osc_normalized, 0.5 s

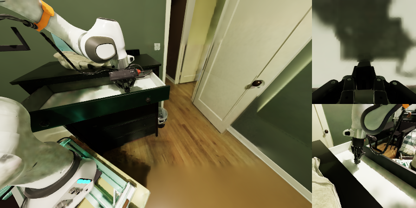R 440 45 308, 13 12 -98, 72 -70 1, 26. Camera 72 -355 610, 68 35 -64, 45 -89 -1

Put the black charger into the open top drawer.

[-0.001, 0.001, -0.040, 0.000, 0.000, 0.000, 1.00]
